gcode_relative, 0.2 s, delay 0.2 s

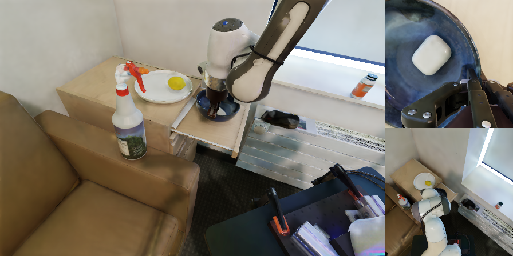R 539 127 21, 15 -12 -98, -78 60 -20, 6. Camera 62 417 484, 66 -28 -70, -33 -94 7

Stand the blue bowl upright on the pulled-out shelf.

G91 G1 X0.0 Y-0.4 Z0.2 A0.0 B0.0 C0.0 S32.3
